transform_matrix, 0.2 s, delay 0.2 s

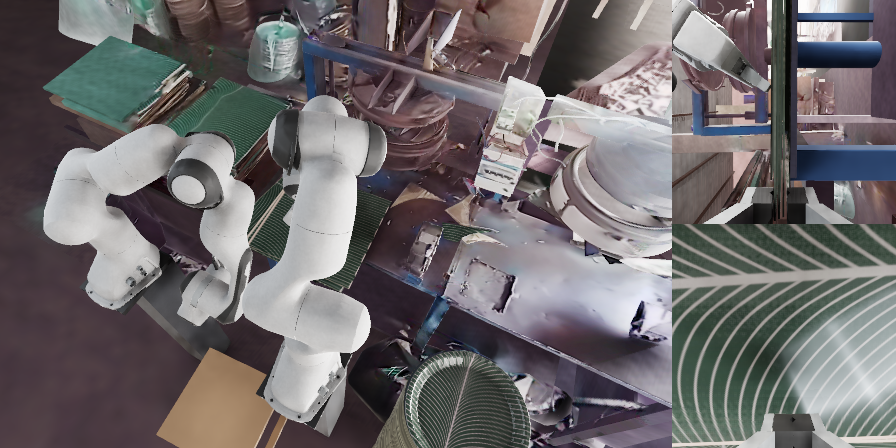R 413 -10 42, -1 56 -83, -100 -1 1, 0. L 215 80 8, 100 4 0, 0 0 -100, 7. Camera -232 -501 1121, 49 26 -83, 47 -88 0
right matrix: -0.002 -1.000 -0.014 0.413 -0.826 -0.006 0.564 -0.010 -0.564 0.012 -0.826 0.042; gripper: 0.000
left matrix: 0.040 -0.003 0.999 0.215 -0.999 0.005 0.040 0.080 -0.005 -1.000 -0.003 0.008; gripper: 0.007

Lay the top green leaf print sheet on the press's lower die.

right matrix: -0.001 -1.000 -0.001 0.420 -0.818 0.000 0.575 -0.007 -0.575 0.002 -0.818 0.035
left matrix: 0.040 -0.003 0.999 0.215 -0.999 0.005 0.040 0.081 -0.005 -1.000 -0.003 0.009; gripper: 0.000
